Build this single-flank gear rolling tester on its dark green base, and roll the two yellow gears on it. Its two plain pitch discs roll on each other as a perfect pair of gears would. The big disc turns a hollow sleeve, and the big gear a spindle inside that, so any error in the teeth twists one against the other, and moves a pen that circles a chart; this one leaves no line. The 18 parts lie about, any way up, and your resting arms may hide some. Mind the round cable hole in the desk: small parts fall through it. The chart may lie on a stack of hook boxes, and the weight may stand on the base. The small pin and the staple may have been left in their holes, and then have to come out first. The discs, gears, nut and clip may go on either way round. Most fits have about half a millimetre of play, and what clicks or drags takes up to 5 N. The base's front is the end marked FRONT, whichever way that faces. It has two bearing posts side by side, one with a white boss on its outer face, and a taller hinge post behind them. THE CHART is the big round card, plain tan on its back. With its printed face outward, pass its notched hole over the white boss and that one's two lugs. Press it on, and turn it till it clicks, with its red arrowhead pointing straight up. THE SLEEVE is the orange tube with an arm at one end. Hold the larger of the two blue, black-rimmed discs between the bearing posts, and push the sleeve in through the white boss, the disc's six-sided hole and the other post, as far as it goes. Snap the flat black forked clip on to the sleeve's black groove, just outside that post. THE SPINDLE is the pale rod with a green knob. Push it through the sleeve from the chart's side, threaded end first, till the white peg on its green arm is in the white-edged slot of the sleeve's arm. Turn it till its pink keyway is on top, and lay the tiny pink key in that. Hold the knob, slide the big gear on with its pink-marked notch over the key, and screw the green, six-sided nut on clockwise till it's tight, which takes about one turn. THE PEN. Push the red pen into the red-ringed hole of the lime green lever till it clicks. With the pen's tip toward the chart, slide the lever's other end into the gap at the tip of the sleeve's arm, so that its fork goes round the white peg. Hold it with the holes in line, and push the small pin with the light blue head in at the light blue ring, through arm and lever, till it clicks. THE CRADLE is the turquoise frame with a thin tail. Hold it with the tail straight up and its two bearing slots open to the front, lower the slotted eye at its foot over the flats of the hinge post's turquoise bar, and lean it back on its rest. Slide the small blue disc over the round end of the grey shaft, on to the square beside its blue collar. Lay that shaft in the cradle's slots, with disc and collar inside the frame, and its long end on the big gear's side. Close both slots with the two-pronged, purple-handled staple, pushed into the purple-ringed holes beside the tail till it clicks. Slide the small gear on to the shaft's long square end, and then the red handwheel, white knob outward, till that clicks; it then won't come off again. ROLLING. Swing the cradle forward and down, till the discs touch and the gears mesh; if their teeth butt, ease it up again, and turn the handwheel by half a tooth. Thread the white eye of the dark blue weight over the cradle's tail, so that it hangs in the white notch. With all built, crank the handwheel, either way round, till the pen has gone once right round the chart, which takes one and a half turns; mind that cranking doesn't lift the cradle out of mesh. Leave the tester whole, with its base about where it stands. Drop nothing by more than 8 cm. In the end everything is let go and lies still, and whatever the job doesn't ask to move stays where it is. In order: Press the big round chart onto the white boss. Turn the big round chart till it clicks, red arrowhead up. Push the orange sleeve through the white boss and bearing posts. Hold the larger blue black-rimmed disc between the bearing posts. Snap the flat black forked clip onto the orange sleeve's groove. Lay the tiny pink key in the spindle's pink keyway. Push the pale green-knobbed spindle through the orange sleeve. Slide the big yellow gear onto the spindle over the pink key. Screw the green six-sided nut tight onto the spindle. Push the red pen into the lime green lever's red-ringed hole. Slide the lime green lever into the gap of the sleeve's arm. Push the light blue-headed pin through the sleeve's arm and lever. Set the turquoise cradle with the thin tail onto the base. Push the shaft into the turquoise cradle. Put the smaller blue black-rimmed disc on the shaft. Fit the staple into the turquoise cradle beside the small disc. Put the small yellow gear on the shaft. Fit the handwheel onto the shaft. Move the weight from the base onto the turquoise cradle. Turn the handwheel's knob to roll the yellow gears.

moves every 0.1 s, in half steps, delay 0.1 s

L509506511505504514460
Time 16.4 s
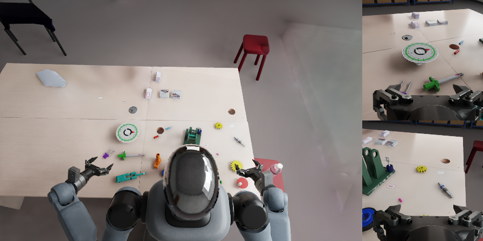C559 R588786350481558579597500523103e583740202 L397788353535557574592496460104e423763225

L518514522510508527460
L532512525513510531460e512492481
L530512525513510531460e510488479
L530516523511512531465
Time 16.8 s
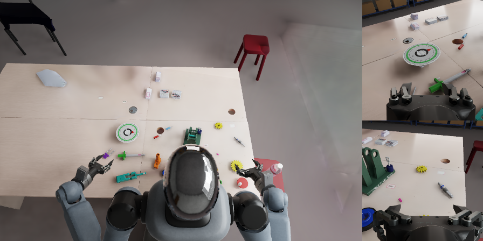C559 R588786350481558579597500523103e583740202 L399791358527558577588517456057e425763223

L530514525511512531477
L530514525511510531490
L530512525511510531500
L532512525511510529500e497484484
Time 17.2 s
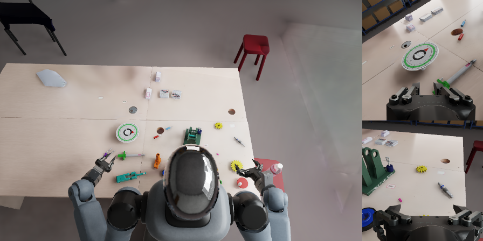C559 R588786350481558579597500523103e583740202 L404794363518557580578541453028e428762221

L530512525511510529500e490480481
L530518521511512531500
L530516523511512531500
L530516525511510529500
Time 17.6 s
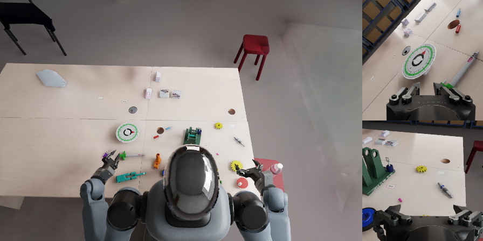C559 R588786350481558579597500523103e583740202 L409796369511553584562563452028e427760219

L530514525511510531500e484488495
L530514525511510531500e476486496
L530518523511510531500
L530520523511510529500
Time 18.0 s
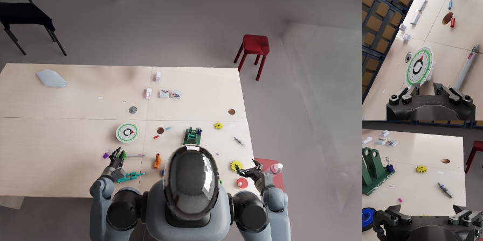C559 R588786350481558579597500523103e583740202 L414798374505547588541580455028e426758219

L528520523509510529500
L517512514504506516500e481496506
L515512511505506513500e477496506
L513512513508506521500
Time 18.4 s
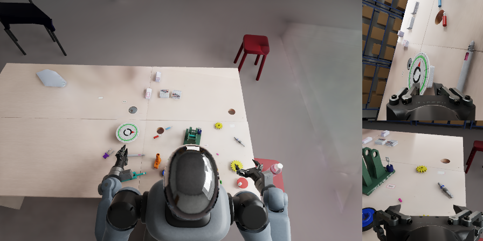C559 R588786350481558579597500523103e583740202 L418800379502541591523588459028e424759220

L519518512506506519500
L511510509503502508500
L507508507501502506500
L507506507503504510500
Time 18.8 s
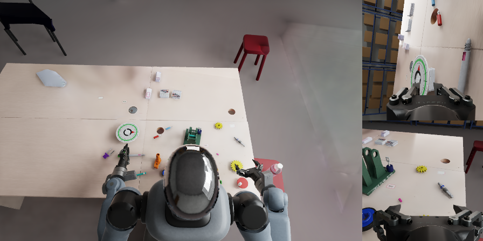C559 R588786350481558579597500523103e583740202 L420802381500538593512592463028e423760221

L507508507503504510500
L507510507503502510500
L507508507503502510500
L509510507503502508500e489500507
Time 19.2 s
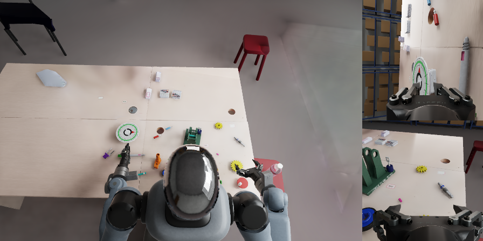C559 R588786350481558579597500523103e583740202 L422803382500535594504594465028e422760222

L506508505
L504506500
hold
hold
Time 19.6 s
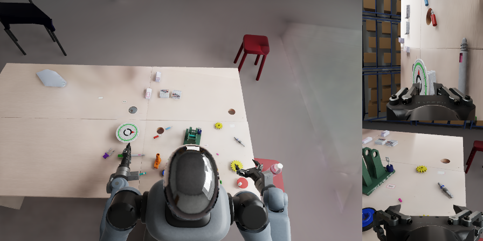C559 R588786350481558579597500523103e583740202 L422804383499534594501594466028e421761224

hold
L500508520500502502500
L500514540
L498518548
L500520544
L498520542
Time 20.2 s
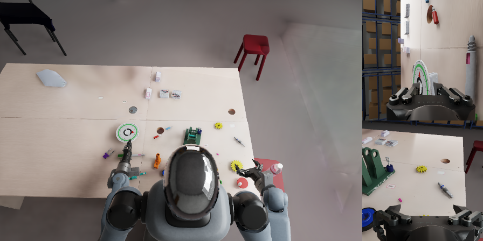C559 R588786350481558579597500523103e583740202 L423806391500533594500594467028e420765230

L498518540
L498514524
L499496508498500500486
L500482500498502500486
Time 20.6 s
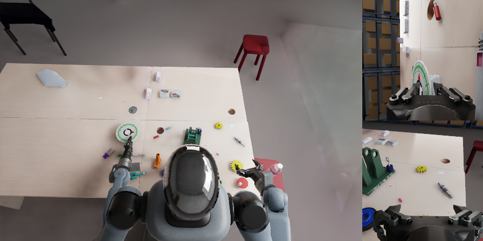C559 R588786350481558579597500523103e583740202 L422808397500534594500594466026e420769236

L502468500502502500491
L498468500
L500470500
L498468500
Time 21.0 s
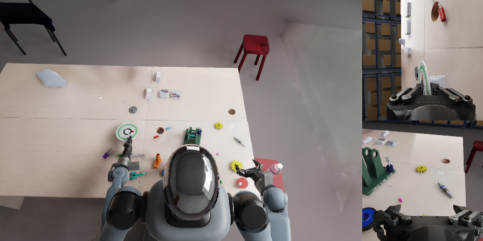C559 R588786350481558579597500523103e583740202 L423803397501534594499594466015e418768236

L500480500500500500485
L500492500500500500485
L498498500500498498492
hold
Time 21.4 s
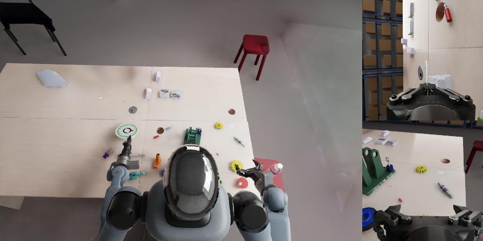C559 R588786350481558579597500523103e583740202 L423800397501534594499594466003e418768236

hold
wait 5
R474498516504488502500 L502474498500504498498
R447494531506478505500 L504446496500506496498
R451496530506480503500 L504442498502504496498
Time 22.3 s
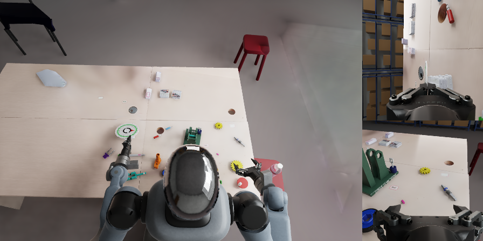C559 R584786352477557579596501528103e586741203 L423797397502535594501594465003e417767235

R451496530506478503500e563500532 L515458493503510488498
R445496535506474505500e576500543 L521470488504518480498
R455498530506480503500 L509478491503516484498
R453498530506480503500 L511482491501514484498
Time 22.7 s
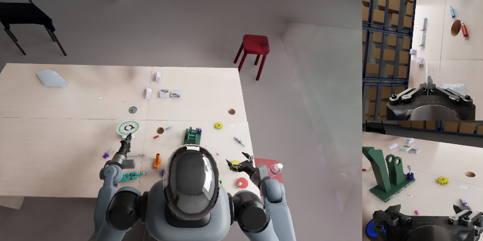C559 R574784358463553576590501543103e598742211 L426788396514531594508594468003e414764234

R441496533506474505500 L517480490498516478498
R453494530506478503500e555506551 L513484491499514484498
R455498530506480505500e553504555 L513486495499514484498
R445498533506476505500 L523486494494516477498
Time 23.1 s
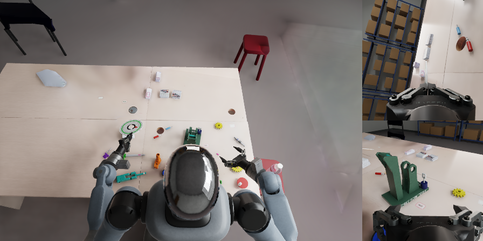C559 R563783364449548571582501557103e608745221 L430784394529528592518592466003e410762234

R455496530504480502500 L513486495496512484498
R453496530506478503500 L518484498496512482498
R443496535506474505500 L526486498490514477498
R455496532506480505500 L518486500494510483498
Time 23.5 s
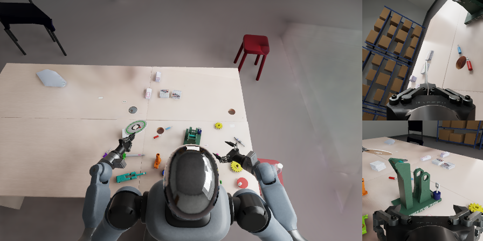C559 R552782370437544564571501570103e616747232 L435780392543526587529587460003e406761236

R482498516504492502500 L524486502490510481498
R498504502 L538486504480512472498
R500502500 L541482508476508474498
L543488508474504476498
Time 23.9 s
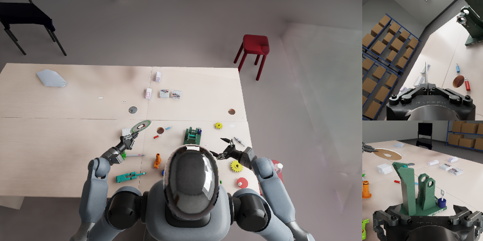C559 R548781374432542561567500574103e618750240 L441777393553527580540575448003e402760242

L549486511474500476498
L551486515472498479498
L553486515472494481498
L551486517471490483498
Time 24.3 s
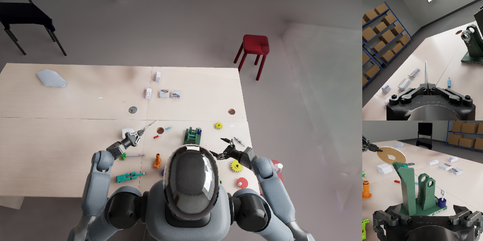C559 R548782374432542561567500574103e618750240 L450775395557534575553554435003e399762250

L555488515469488485498
L555486517471486487498
L557486517473484489498
L557488517473480489498
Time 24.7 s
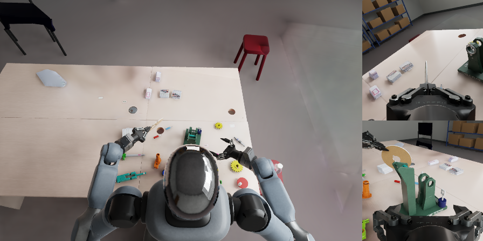C559 R548782373432542561567500574103e618750240 L460774399553546572565532432003e398765261

L559486517475478492498
L559492516474478496498
L547514512464468501498e344270682
L544534506456460502498e411310697
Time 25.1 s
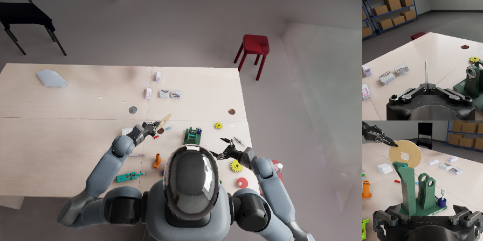C559 R548782373432542560567500575103e618750240 L472768403551548571573519435003e387755275

L536542505451452508498e472362698
L536542505451450511498e524420693
L548534498457454514498e569472683
L567524496460460514498e601502670
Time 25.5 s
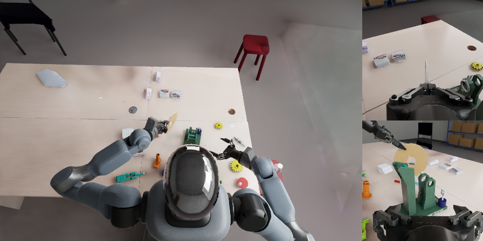C559 R548782373432542560567500575103e619749240 L485770405537563568587501451003e381736307

Re508494503 L553514497473474512498e581496624
Re508494503 L558506499479482508498e581492604
L552508503483482506498
L550508503486484505498
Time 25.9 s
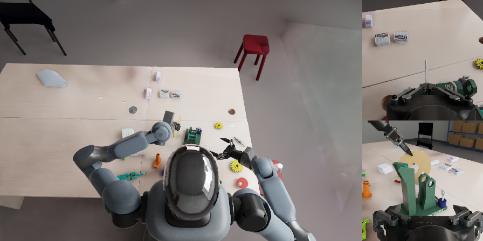C559 R548782374432542560566500575103e619749240 L497773404521577560595498468003e397736331

L538510502486488505498e555472559
L530508503489490505498e537456552
L517504508493492505498
L518506502494494503498
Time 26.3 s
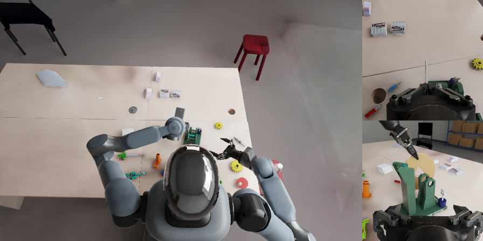C559 R548782374432542560567500575103e619749240 L505774403515583554597498476003e408733342

L512506503494494503498e517458530
L510502503496496504498e512452527
L505502507498496504498
L508504503496496502498
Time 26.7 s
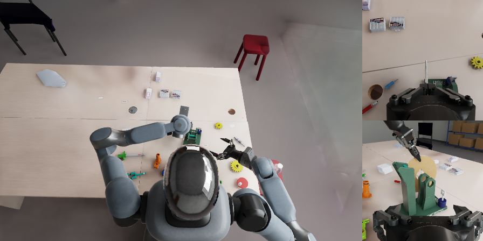C559 R548782374432542560567500575103e619749240 L509775403512586550598499479003e413725349

L508506501496496502498e510460519
L506502503498496502498e508446521
L501498506
L500502504
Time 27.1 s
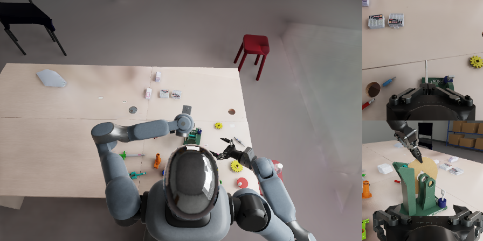C559 R548782374432542560567500575103e619749240 L511776402510587548598499481003e415719351

L498504502e502486504
L498502502e500486504
L496500504
L496502504
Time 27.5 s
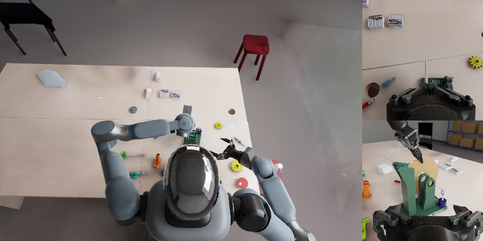C559 R548782374432542560567500575103e619749240 L512776402510587549598499481003e415717352

L496502502
hold
hold
hold
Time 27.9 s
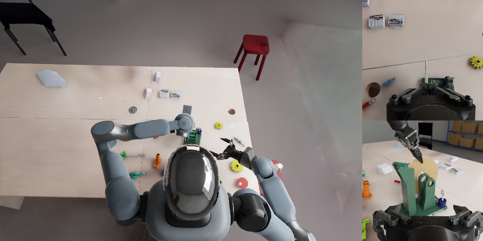C559 R548782374432542560567500575103e619749240 L511776403510587549598500481003e415717352

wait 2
L506500497498500500498
L511498495
L513496495498502502498e511458513
L508498497e505444513
L504496504
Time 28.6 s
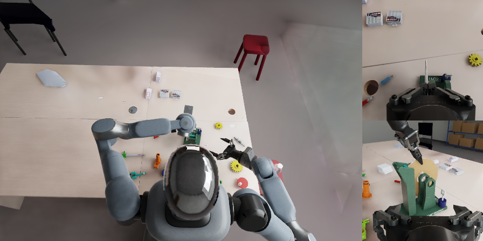C559 R548782374432542560567500575103e619749240 L513776402510588547598500481003e416713354

L504500500
L506500499e507458509
L508500499e509446509
L510498499
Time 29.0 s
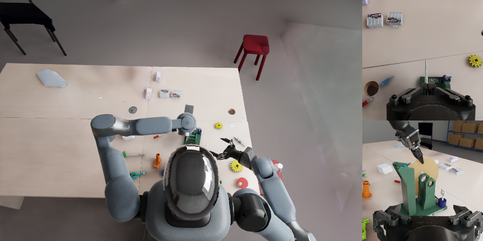C559 R548782374432542560567500575103e619749240 L513776402509588547598500481003e417706355

L512500497
L510500497e508476505
L510500497e506476503
L510500499
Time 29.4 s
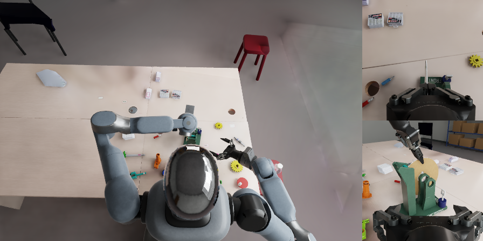C559 R548782374432542560567500575103e619749240 L513776402508588547598501482003e418701356

L510500497
L510500497
L510500497
L510500497
L510500497
L508500497
L508500497
L508500497
L508500497
L508500497
L504500498
L500500498500500496498
L498500500
L494502499e490470495
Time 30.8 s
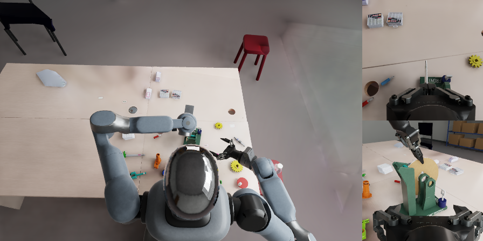C559 R548782374432542560567500575103e619749240 L513776402509588547598500482003e417699356

L496502500e494468497
L496500502
hold
hold
